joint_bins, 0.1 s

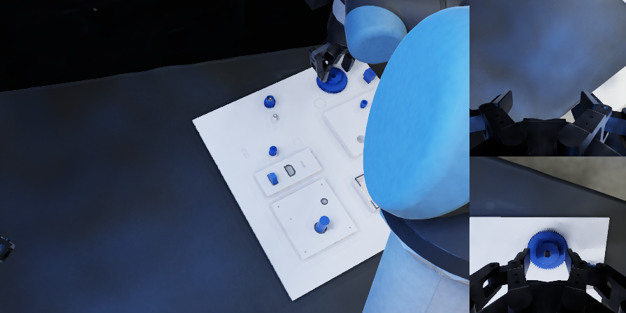R joints -198 -61 100 -129 -90 -33, 624 -306 48, 0 0 -100, 26 -96 0, 46. L joints -205 -116 115 -89 -91 19, 334 241 304, -1 -1 -100, -68 -73 1, 85. Camera 148 -1 748, 43 -9 -90, -21 -98 0

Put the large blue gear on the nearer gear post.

128 128 128 128 128 128 139 128 128 128 128 128 128 255
